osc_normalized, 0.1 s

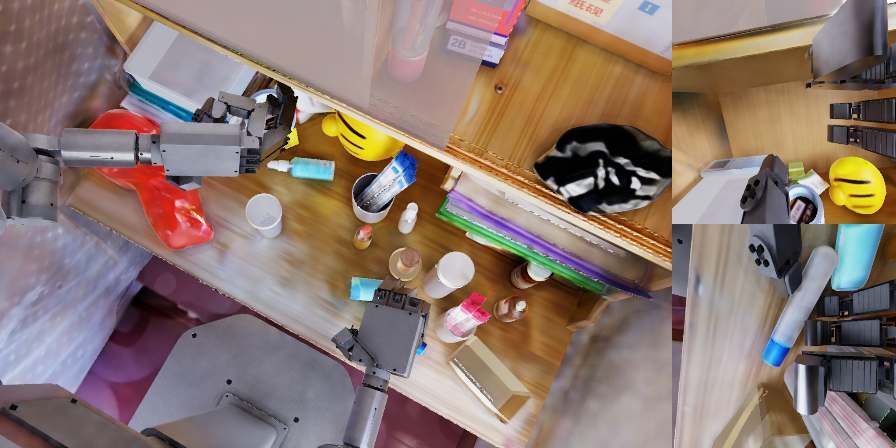R 380 -172 17, 13 -9 -99, -94 30 -16, 18, tips -59 -73 131, -65 -107 130, -32 -99 105, -6 -90 64. L 529 185 306, 83 45 -35, 54 -81 25, 70, tips -58 72 136, -71 149 129, -50 177 130, -11 105 33. Camera 247 -128 1093, 23 12 -97, 47 -88 0

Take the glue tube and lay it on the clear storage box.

[0.014, 0.056, 0.148, 0.200, -0.038, -0.028, 0.76, 0.000, 0.000, 0.000, 0.000, 0.000, 0.000, 0.000, 0.000, 0.000, 0.000, 0.000, 0.000, 0.000, 0.000, 0.000, 0.000, 0.000, 0.000, -0.11, 0.000, 0.000, 0.000, 0.000, 0.000, 0.000, 0.000, 0.000, 0.000, 0.000, 0.000, 0.000]
